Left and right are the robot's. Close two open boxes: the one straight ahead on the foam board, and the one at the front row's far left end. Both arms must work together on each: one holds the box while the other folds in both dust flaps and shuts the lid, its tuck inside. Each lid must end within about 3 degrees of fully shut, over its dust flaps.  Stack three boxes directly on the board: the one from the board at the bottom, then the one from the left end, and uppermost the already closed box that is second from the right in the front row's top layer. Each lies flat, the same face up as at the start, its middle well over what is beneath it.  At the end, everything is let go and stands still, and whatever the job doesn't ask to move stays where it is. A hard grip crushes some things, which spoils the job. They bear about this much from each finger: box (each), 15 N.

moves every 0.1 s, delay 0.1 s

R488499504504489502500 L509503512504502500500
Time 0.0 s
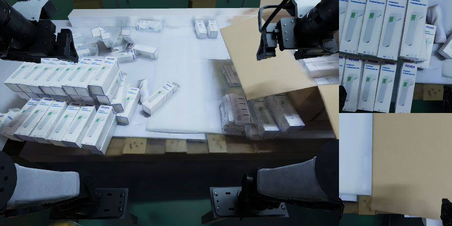C554 R567563341499589546600500502094 L430564337502588547600499497094

R476497508507477505500 L518505524509505501500
R462497510512465508494 L538516534511511500491
R452494510515456510494 L554520540514516500491
R448495507517453511493 L563523539515519499489
R447492505518453511500 L565522540515520498493
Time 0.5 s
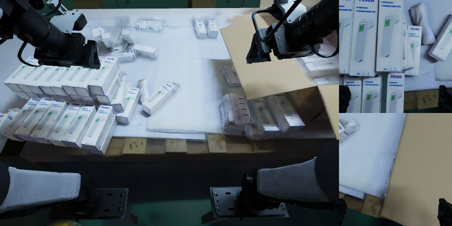C554 R558565343480586547595506530088 L443575344510588547598498482085

R448493503518454511493 L564522540516520498490
R449492502518454512495 L565524542515520497493
R449495503517454512494 L565534542513520497492
R448499503515454513500 L563540542513521497495
R448502503514454513494 L557547537511520498493
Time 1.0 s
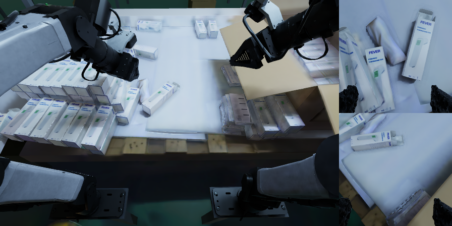C554 R543566344448575541567506574079 L468591355524584549590500456071

R449502502514455514500 L554551532510520498495
R449506503513457514500 L542546521505516498500
R449508505512459514500 L531541509500513499500
R456507504507469512500 L520519506501508498500
R465507502502479510500 L515505505503506497500
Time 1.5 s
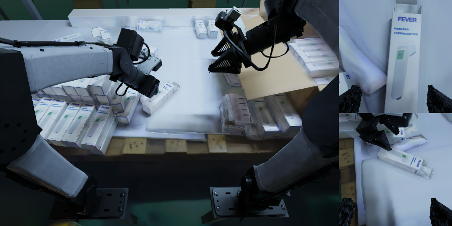C554 R527574349425565516521501598074 L482614361530585543581501441065

R478498497500489508500 L512498503503505497500
R486491496500494507500 L511498502503505497500
R491488496500496507500 L510499500502505498500
R492488496499497507500 L510499500501504498500
R492489496498497507500 L508499500501504498500
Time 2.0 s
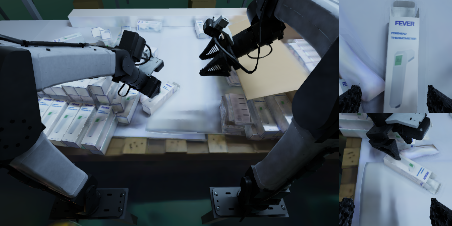C554 R522577350423563508509499600074 L483615362532584544579501439065

R492489495498498506500 L505500500
R493491495497498505500 L502500501
R494494494497499504500
R496497496498499503500
R498500497
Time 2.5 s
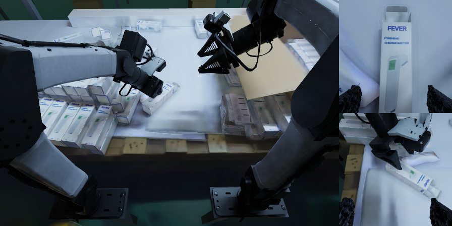C554 R521574349419559506507500600074 L485614362535583544577501437065

hold
R500502499
R501502500
R501502500
R501502500
R501502500
R501502500
R501502500
R501502500
R501502500
R501502500 L504503504501500500500
L507505509502500499500
R501502500 L512509515503500499500
R501502500 L517510520505501498500
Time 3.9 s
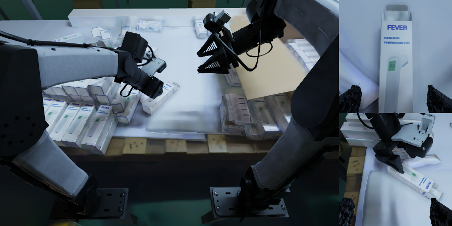C554 R520574349419558505507501600074 L486617363535583543577500437065

L516515517505501498500
L512518515506500498500
L507521510505500498495
L503527503503500499495
L502524500501500500500
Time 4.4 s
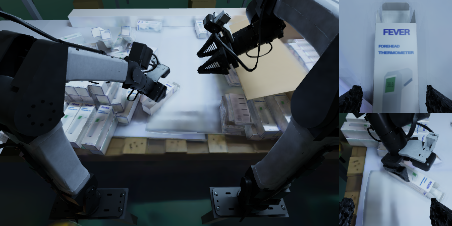C554 R520574349419558505507501600074 L489626366536582543576500436062

L502518499500499500500
L502508501501499500495
L502504500501499500495
L502503500501500500495
L501502500500500501495
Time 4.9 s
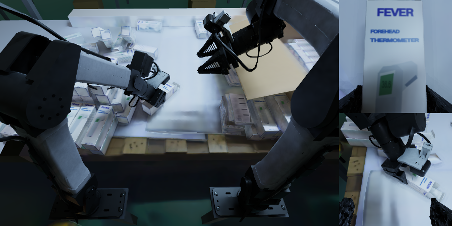C554 R520574348419558505506501600074 L488632366536583542576500436056

L501502500500500501495
L501502500500499501495
L501501500500499500495
L501501500500499500495
L501501500501499500495
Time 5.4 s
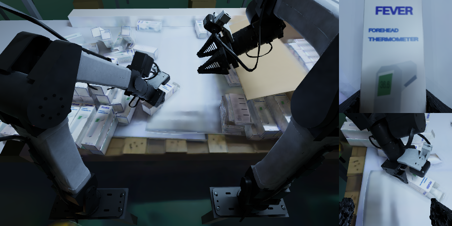C554 R520574348419558505507501600074 L489633365536583542576500435047

L500500500501499500495
L500501500500499500495
L499501500500499501495
L499501500500499500495
L501492501502500499495
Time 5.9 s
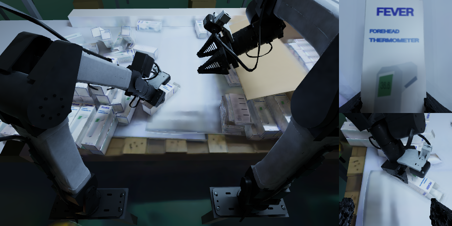C554 R520574348419558505506501600074 L489633366536583543576500435043

L503483501504501498508
L507468494505507497500
L510453488507512496500
L507441472503527494500
L504438457499541493500
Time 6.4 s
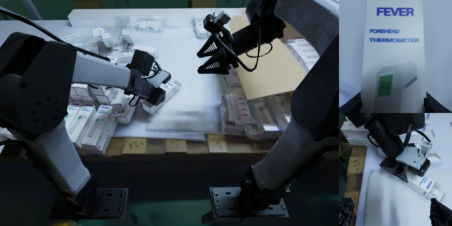C554 R520574348419558505507501600074 L490628364538582543574501432043

L498442455497548492500
L492444459497549491500
R500500503501501500500 L491447461499548490500
R500499505 L491449459500548489500
R495504510503502500500 L491455463499546488500
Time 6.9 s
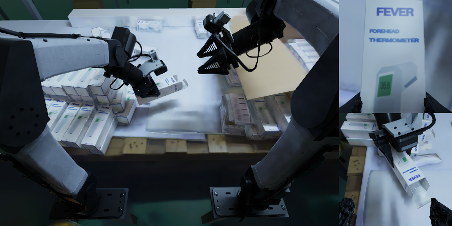C554 R520575348419558505507501600074 L488609356559579519533498406043

R489508516505503500500 L490462467498543488500
R479518516505504500500 L492470482498531491500
R470521515505504500500 L494475492499520492500
R467518511505503501500 L498479492498511493500
R467508508506503501500 L499483490497506494500
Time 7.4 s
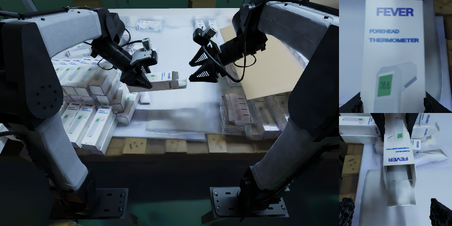C554 R514586350419559503507505600074 L485600355566575499495503400043

R474498504506501501500 L500486487496503494500
R480493499506500501500 L500487489496502494500
R488488501506500501500 L500486490496502494500
R494487501506501501500 L500486490496501494500
R497485503506502502500 L500488492496501495500
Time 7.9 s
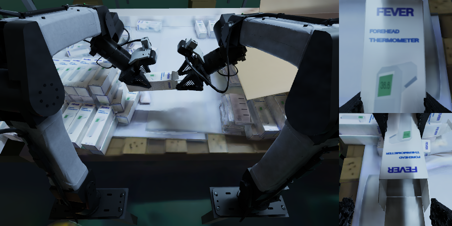C554 R506592349420560500506507600074 L484599354567574496491503400043

R497485503506502502500 L501491493496500497500
R497484502506501502500 L501494494497500498500
R497483502506501502500 L501498496
R498485502505500501500
R498490502504500501500
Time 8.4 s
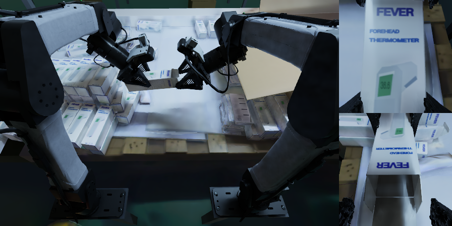C554 R505590349420559503507504600074 L485596352570571493491499400043

R499495502
R499497502
R499497502
R499497501
R500497501
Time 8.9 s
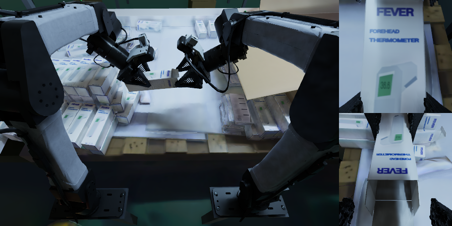C554 R505588349419559504507502600074 L485596352570571493491499400043

R500497501
R500498501
R500498501
hold
hold
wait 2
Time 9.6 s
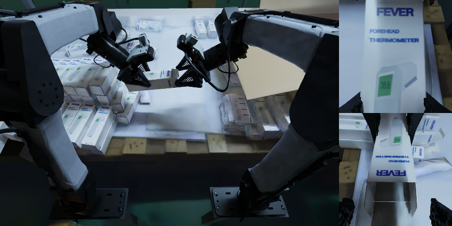C554 R505588350419559505507502600074 L485596352570571493491499400043

hold
R500500500501500499490
R500500500503500498490
R500500500503500498482
R500500501502500498487
R500502501501500498477
R500503502500500499483
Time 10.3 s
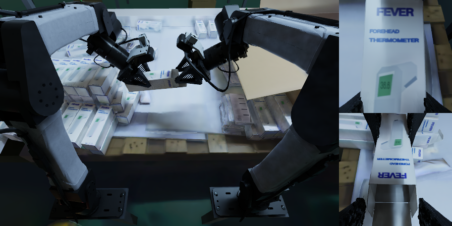C554 R505587349420559506507500600049 L485596352570571493491499400043

R498503502500500499476
R497503503500500499484
R495503503500501499485
R494503503500501500493
R494503502499501500495
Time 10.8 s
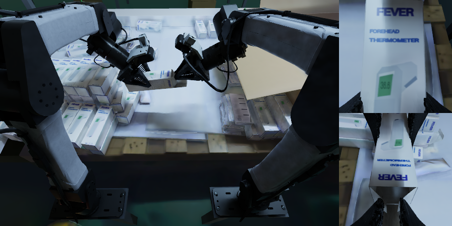C554 R504587349420560506506498600016 L485597352570571493491499400043

R495504501
R498505497498499500500
R500506493497498500500
R513502488496497500495
R525498484496496500495
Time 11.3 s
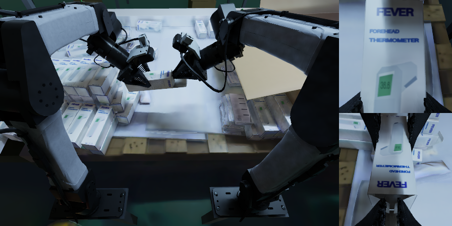C554 R503587350420560506505497600012 L485597352569572493491499400043

R535494488497497500500
R542490494499499502500
R532497499500500503500
R521507500499500504500
R507515499497500504500
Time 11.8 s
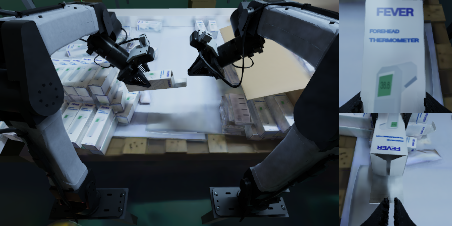C554 R515585350422562509506493600008 L485597352569572493491499400043

R501520498495501504500
R495521497493501504500
R491517498493501504500
R488511497494500504500
R487511494493499504500
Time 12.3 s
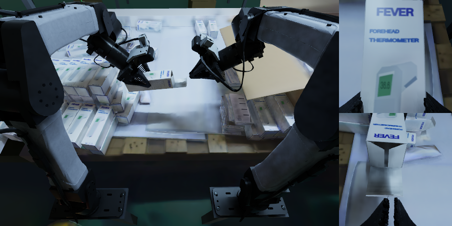C554 R516588351422562510507493599008 L485597352569572493491499400043

R490511492493499504500
R494510493493500504500
R497510494493501504500
R497508495493501503500
R497507495494500503500
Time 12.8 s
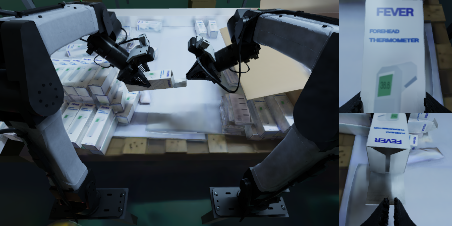C554 R514589350422562509506493600008 L485597352569572494491500400043

R497507494494500503500
R497507494494500503500
R498506496495500503500
R499503498497500502500
R499502500
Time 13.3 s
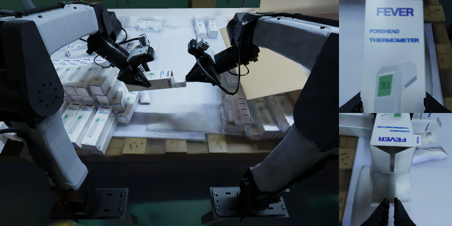C554 R513590349421561507507497600008 L485597352569572494491500400043

R500503500
R500503500
R501503500
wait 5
R506503500501498500500
R512506499502497500500
